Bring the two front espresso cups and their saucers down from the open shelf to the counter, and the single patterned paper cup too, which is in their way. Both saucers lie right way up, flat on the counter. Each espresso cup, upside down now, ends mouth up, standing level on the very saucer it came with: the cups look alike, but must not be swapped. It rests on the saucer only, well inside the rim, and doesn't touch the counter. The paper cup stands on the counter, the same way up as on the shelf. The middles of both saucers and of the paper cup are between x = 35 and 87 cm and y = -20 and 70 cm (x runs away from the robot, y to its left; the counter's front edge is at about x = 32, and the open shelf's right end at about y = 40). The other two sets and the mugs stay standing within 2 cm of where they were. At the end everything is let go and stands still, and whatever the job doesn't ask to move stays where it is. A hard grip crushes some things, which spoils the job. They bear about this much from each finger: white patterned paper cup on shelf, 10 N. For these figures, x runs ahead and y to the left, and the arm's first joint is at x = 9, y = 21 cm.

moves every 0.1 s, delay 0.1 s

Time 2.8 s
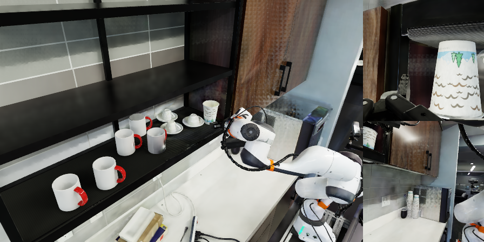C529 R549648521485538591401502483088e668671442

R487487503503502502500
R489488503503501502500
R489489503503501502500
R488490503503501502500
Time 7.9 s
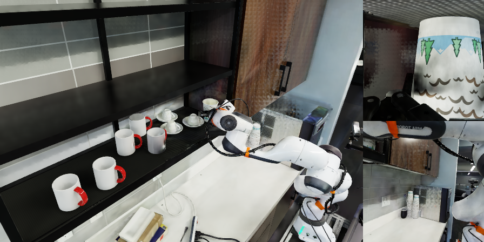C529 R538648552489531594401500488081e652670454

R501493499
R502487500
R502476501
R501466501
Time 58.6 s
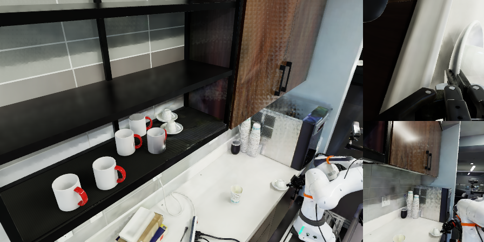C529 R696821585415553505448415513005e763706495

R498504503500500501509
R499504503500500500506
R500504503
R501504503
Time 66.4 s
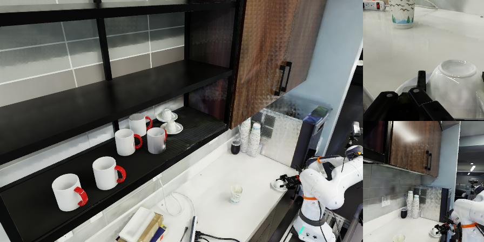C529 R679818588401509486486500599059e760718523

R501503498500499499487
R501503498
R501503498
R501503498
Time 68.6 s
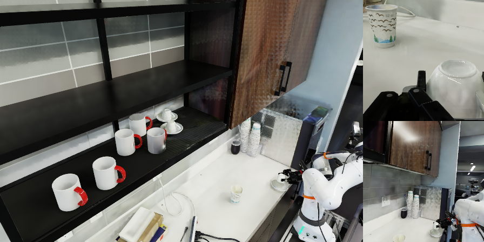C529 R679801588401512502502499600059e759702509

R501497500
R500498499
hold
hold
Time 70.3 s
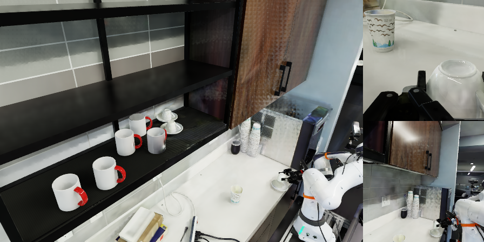C529 R679800588401510503503500600059e760703508

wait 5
R499501507506499499490
R496501516511498499490
R494502524520498499490
R492503529526497499490
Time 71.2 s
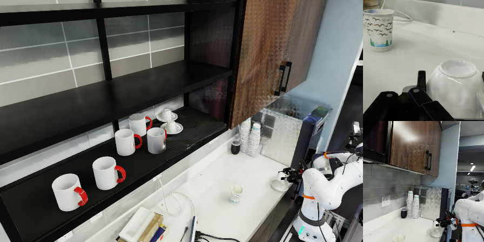C529 R679799591400510503502496600059e760704509

R494505522544496498490
R496507514561495498490
R499506508573494498490
R501503505579495500490
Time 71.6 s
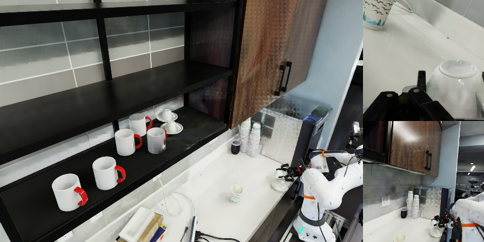C529 R677800596401512499494454589059e762710510

R502500505582495501490
R501498506583496502490
R500497507584495502490e512563457
R498496507584495502490
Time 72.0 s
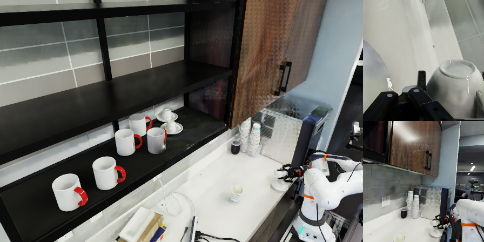C529 R677801595401513498488409539059e766721503

R496495508584495502490
R496494509584495502490e500550471
R496493509585495503490e498545475
R497494508585494502490
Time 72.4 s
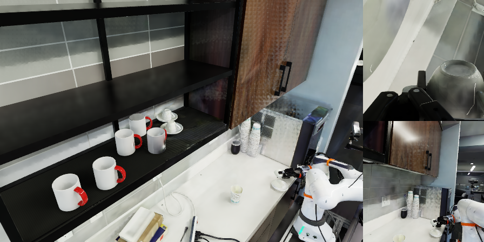C529 R677802595401512500490414450059e768737492

R498494506584494500490
R499493505583493501490e493539479
R500499497560498502490e495523477
R502506488537502502490
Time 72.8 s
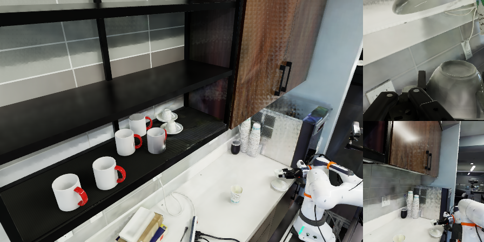C529 R677802596401512501496475403059e767747487

R503518481520505500490
R502523478513506500490e500489479
R499517482509505500490e501483487
R497516488507504499490
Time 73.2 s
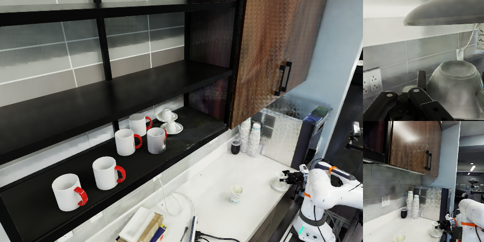C529 R679808592401509506494494400059e766749483

R497515492506503498490
R497514494505503497490e505473512
R497513496505502498490e506470516
R497513496505501497490
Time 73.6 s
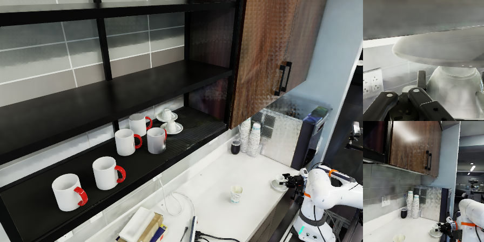C529 R679812590401507509491496401059e766749482

R498513497504500496490
R500513498504501496490e505472519
R501512499504501497490e504473519
R501513498504501497490
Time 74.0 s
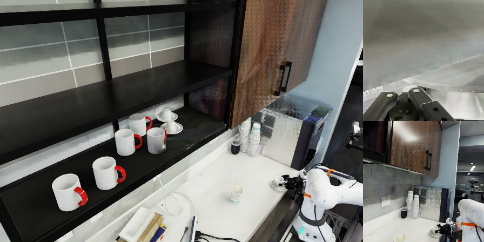C529 R678815590401507509491496400059e767745486

R501512498504501496490
R501508499504501496490
R501505499504501497490e502481509
R501504499505501497490e502482508
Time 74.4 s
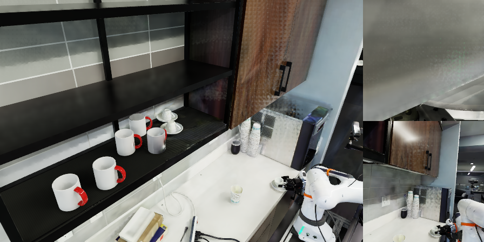C529 R678818590401508508491496400059e767743489

R501504498505501497490
R501504498504501497490
R501502498503501497490
R500501497503500498490
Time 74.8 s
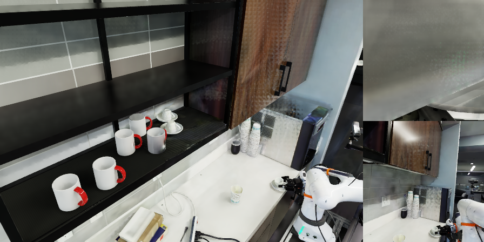C529 R678818590401509509490498400059e768741491

R499500497
R498500497
R498499499
R498499500
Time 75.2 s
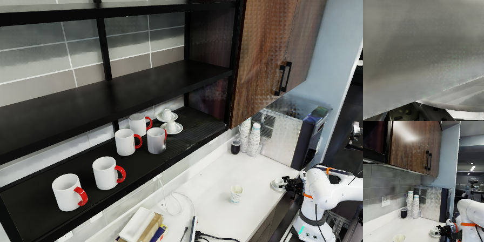C529 R678819589401511509491500400059e768738491

hold
hold
R500499502
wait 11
R501499501
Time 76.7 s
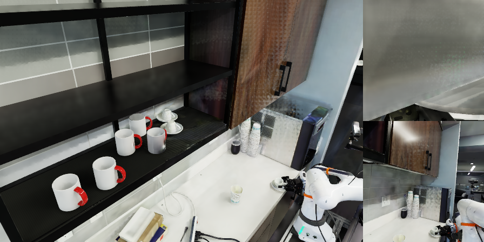C529 R678819589401510509491500400059e768738491

R502500501
R502499501
hold
hold
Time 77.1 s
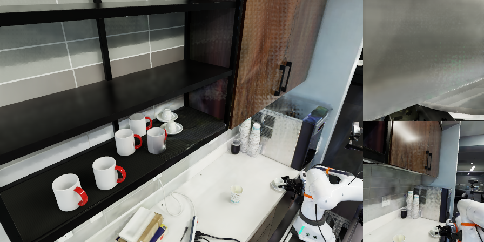C529 R678819589401510510490500400059e768739491

hold
hold
R500499500499500500524
R500499500499500500524
R501494499499500500519
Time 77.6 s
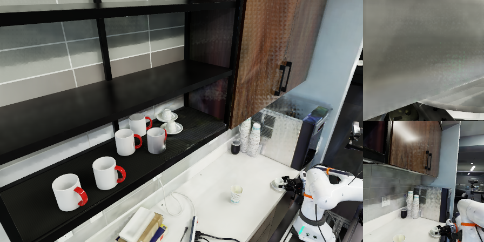C529 R678819590401510510490500400064e768739491

R502489499499500500510e501483503
R503478498e500475500
R505470495
R503458489498497498500
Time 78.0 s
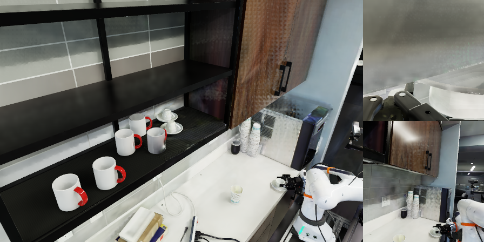C529 R679815592401508512488500401078e768737491

R501450485496496497500
R483449480489493496500
R465453477484491494500
R447459473479488493492
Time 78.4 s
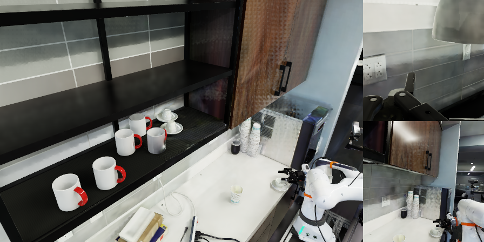C529 R678799592401506510490498401078e768730488

R437464473477487491492
R433470475476488489494e489446533
R432473476476488488500e486447537
R433474477476488487492
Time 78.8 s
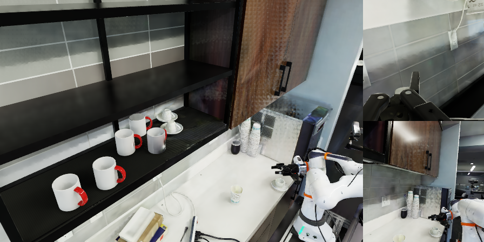C529 R661783588400509497501478402070e766719493

R435474477476489487492
R436475478476490486494
R436476478477490485500
R436476477478490483492
